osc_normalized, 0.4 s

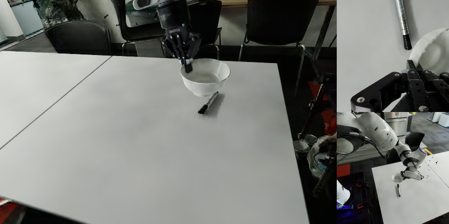R 576 -31 142, -24 12 -96, -84 48 27, 4. Camera 462 493 405, 26 -75 -61, -96 -27 -8

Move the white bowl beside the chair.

[0.248, 0.460, -0.144, -0.001, 0.000, 0.006, 1.00]
